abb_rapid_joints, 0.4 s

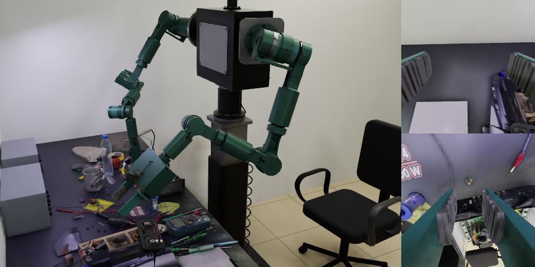R joints -61 78 38 -71 35 83 68, 340 -177 109, -8 2 -100, -22 -98 0, 27. L joints 72 83 -88 -103 6 73 -16, 566 452 343, 76 -1 -65, -2 -100 -1, 80. Torso joints 161. Base. Camera 774 1423 900, -39 -85 -34, -91 42 0
T_ROB_R: MoveAbsJ [-61.4,77.9,38.5,-70.7,34.5,83.0,68.5], vmax, fine, tool0;
T_ROB_R: g_MoveTo 27.0;
T_ROB_L: MoveAbsJ [72.2,83.5,-88.1,-102.9,6.0,72.6,-16.2], vmax, fine, tool0;
T_ROB_L: g_MoveTo 80.0;
Set_torso [160.7];
Set_base [0.0,0.0,0.0];

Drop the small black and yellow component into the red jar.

T_ROB_R: MoveAbsJ [-62.5,81.6,37.9,-57.2,33.0,72.5,64.4], vmax, fine, tool0;
T_ROB_R: g_MoveTo 26.9;
